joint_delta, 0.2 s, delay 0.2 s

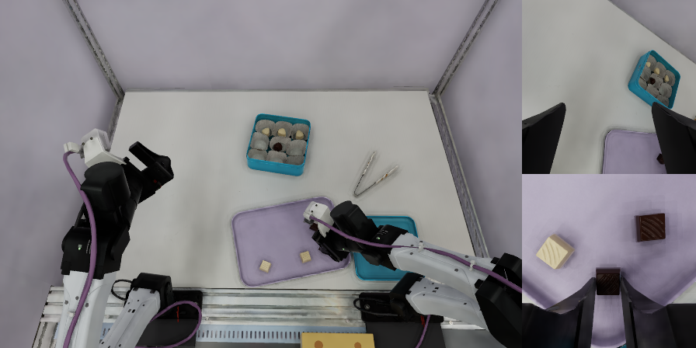R joints 44 64 21 -13 -7 -9, 157 -125 26, 32 50 -80, 84 -55 0, 24. L joints -7 37 58 -43 -12 -34, 231 290 311, 92 10 -37, 27 -85 46, 86. Camera -160 18 965, 50 3 -86, 2 -100 -3

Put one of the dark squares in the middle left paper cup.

R472519621405484482490
